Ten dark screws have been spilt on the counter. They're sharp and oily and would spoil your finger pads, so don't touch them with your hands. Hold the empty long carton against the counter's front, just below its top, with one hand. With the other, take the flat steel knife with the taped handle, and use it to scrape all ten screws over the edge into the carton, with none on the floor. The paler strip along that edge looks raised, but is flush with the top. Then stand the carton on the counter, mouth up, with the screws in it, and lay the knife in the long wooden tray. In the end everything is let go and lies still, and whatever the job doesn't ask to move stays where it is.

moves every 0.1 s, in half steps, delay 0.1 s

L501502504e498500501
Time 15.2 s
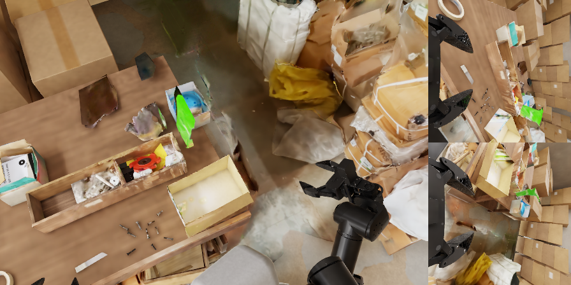C562 R582788364443559558570497572093e589782257 L380789276498558582600502501093e447779186

L504506517500506500500e492500506
L510514535500516500500e480498514
L513520553500522500500e472498522
L517528564500526500500e464496528
L523532574500532502500e459494533
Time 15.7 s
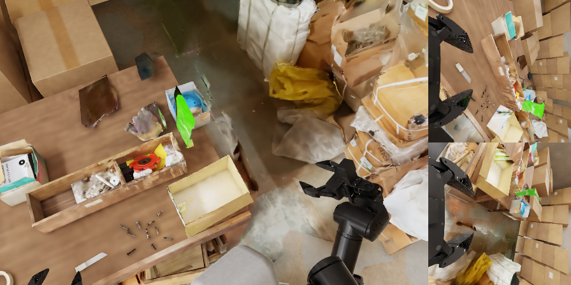C562 R582788364443559558570497572093e589782257 L382792284506558581599503490093e443778189

L528540577498536501500e451490537
L532544578498540501500e446486542
L531550572495542503500e444482543
L528554561493542504500e442476543
L525556550492540506500e442472543
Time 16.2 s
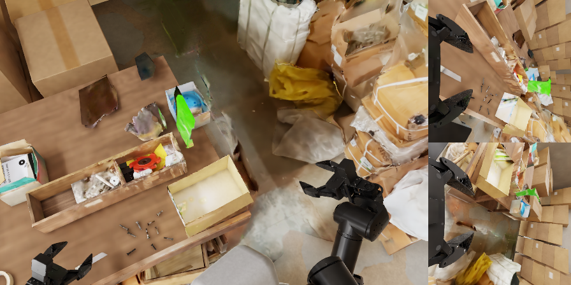C562 R582788364443559558570497572093e589782257 L389802302531560574590506457093e431775198

L518560534490538508500e443468539
L509562515488536507500e445464538
L497562497486534507500e445460538
L484560482485530509500e448458534
L471554468485526511500e454458527
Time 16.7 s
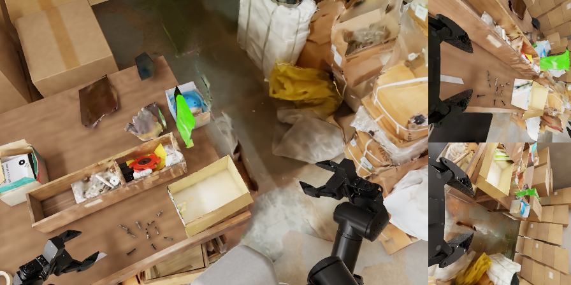C562 R582788364443559558570497572093e589782257 L391817307548569555571507429093e418767207

L462546455485522509500e457458524
L454538447485516509500e462458519
L449532442485512509500e467460514
L451524440488510507500e472464513
L455516443488508507500e477468511
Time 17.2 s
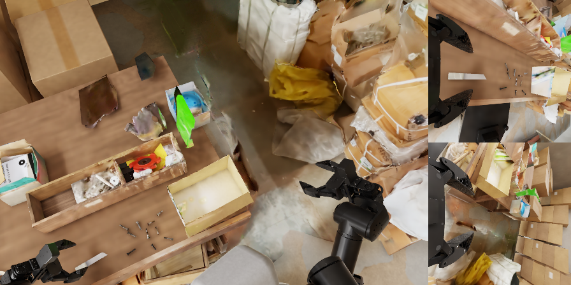C562 R582788364443559558570497572093e589782257 L381827295550578538557503418093e408757212

L461512451490506506500e482474508
L470506464495504505500e486480507
L481504477e491488502
L492500492e498494501
hold
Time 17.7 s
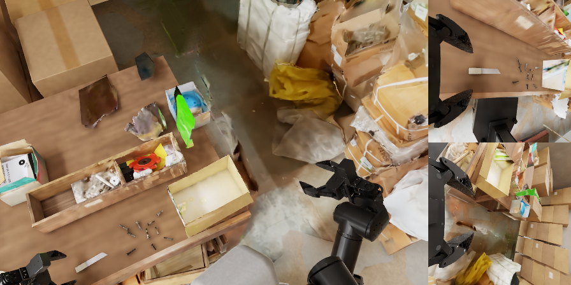C562 R582788364443559558570497572093e589782257 L374829286548582531554501416093e404752213

hold
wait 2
R498498501e500500500
R494496509502500500500e501500502
R487490517505500503500e502500507
R479484528507500504500e501500511
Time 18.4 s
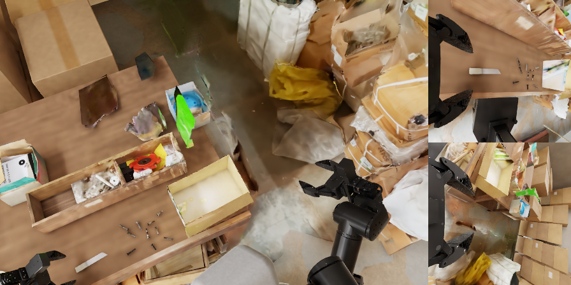C562 R581788365443558559570496571093e589782257 L374828286548582531554501416093e404752213

R473482534509500506500e502498515
R463476540510498509500e504498517
R460474545512498509500e505498520
R452468550512500509500e505496522
R446466552512500511500e506496524
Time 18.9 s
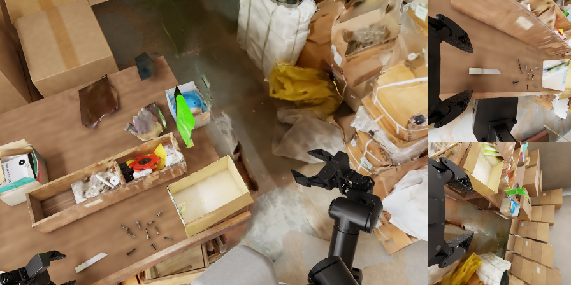C562 R573782375440548564570495571093e590782261 L374828286548582531554501416093e404752213

R439464553511500513500e506496526
R438464550511500515500e506494526
R432464549509500515500e507494529
R430466548507502514500e507492531
R425468543504502516500e506492533
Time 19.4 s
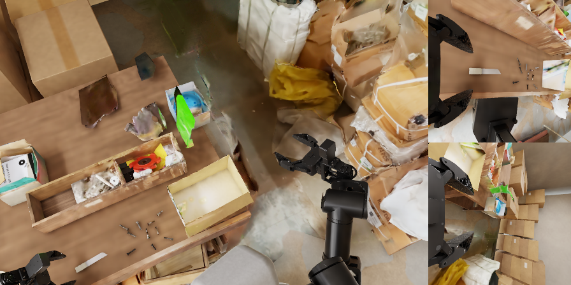C562 R557773388436534569572497569093e592780267 L374828286548582531554501416093e404752213

R424472539500502515500e508490533
R425478535498502514500e510490535
R424482530497502512500e508488533
R426494523493504511500e508488533
R426500516489504510500e508486533
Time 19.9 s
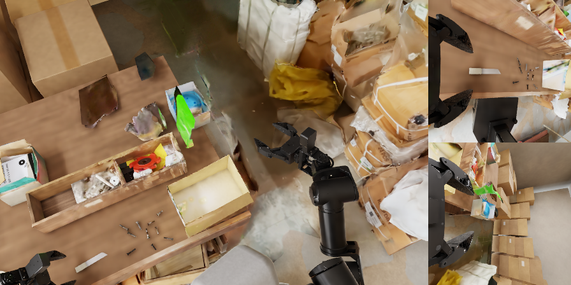C562 R539767397434526571575507566093e594778275 L374828286548582531554501416093e404752213

R428510508486504507500e508486533
R431516503485504502500e510484535
R437524496484502500500e510484534
R442534492482502498500e509482531
R450540485481504493500e509482529
